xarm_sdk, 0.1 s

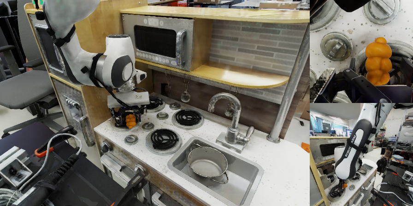R 598 193 96, 4 5 -100, -76 65 0, 73. Camera 209 -314 572, 62 58 -53, 66 -75 -5
arm.set_servo_cartesian([598.4, 192.8, 95.9, 179.8, 3.7, -130.4])
arm.set_gripper_position(703)

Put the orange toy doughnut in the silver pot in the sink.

arm.set_servo_cartesian([598.5, 193.3, 95.6, 179.8, 3.7, -130.5])
arm.set_gripper_position(701)
